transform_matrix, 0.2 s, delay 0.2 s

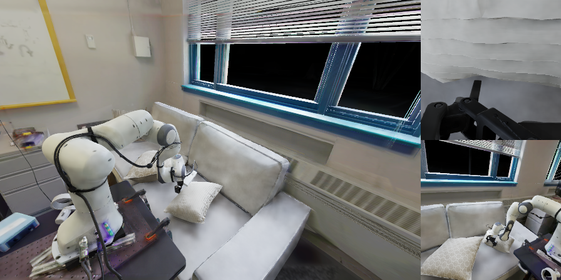R 546 258 55, 15 5 -99, -92 -35 -16, 85. Camera -9 -603 998, 62 65 -44, 73 -68 4
matrix: 0.356 -0.922 0.152 0.546 -0.934 -0.353 0.046 0.258 0.012 -0.158 -0.987 0.055; gripper: 0.085

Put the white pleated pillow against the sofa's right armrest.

matrix: 0.131 -0.986 0.099 0.588 -0.991 -0.128 0.035 0.199 -0.022 -0.103 -0.994 0.046
